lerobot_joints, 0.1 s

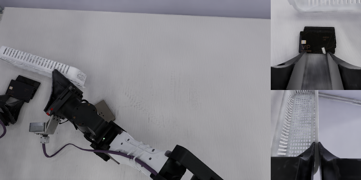R joints 55 141 94 47 4 -101, 417 233 148, 61 79 0, -13 10 99, 8. L joints 31 111 30 58 45 15, 388 406 18, 92 -27 -28, -28 -96 2, 50. Camera 138 0 752, 38 2 -92, 5 -100 0
{"right_j1.pos": 55.5, "right_j2.pos": 141.1, "right_j3.pos": 94.3, "right_j4.pos": 47.3, "right_j5.pos": 3.9, "right_j6.pos": -100.6, "right_grip.pos": 9, "left_j1.pos": 30.8, "left_j2.pos": 110.7, "left_j3.pos": 30.1, "left_j4.pos": 58.1, "left_j5.pos": 45.4, "left_j6.pos": 15.5, "left_grip.pos": 58}

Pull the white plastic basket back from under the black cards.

{"right_j1.pos": 54.8, "right_j2.pos": 130.9, "right_j3.pos": 80.1, "right_j4.pos": 53.3, "right_j5.pos": 8.8, "right_j6.pos": -87.6, "right_grip.pos": 0, "left_j1.pos": 28.9, "left_j2.pos": 113.1, "left_j3.pos": 32.4, "left_j4.pos": 59.6, "left_j5.pos": 43.1, "left_j6.pos": 14.5, "left_grip.pos": 58}
